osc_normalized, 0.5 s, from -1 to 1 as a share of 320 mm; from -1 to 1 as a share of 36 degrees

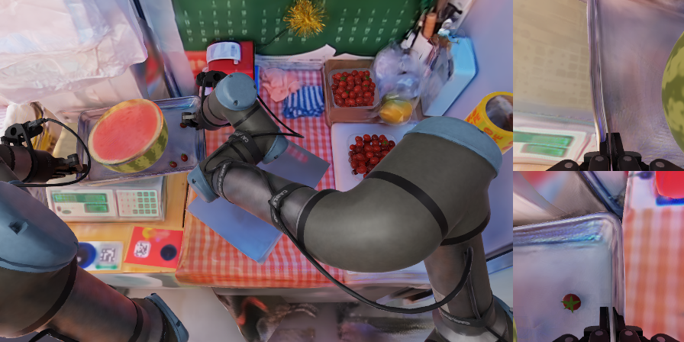R 632 148 65, 31 37 -88, 14 -93 -34, 6. L 506 443 64, 36 -35 -86, 14 -89 42, 5. Camera 73 4 955, 43 -1 -90, -1 -100 0

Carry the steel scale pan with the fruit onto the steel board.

[0.017, -0.068, 0.000, 0.000, -0.007, 0.080, 1.00, -0.031, -0.090, 0.002, 0.005, 0.000, 0.084, 1.00]
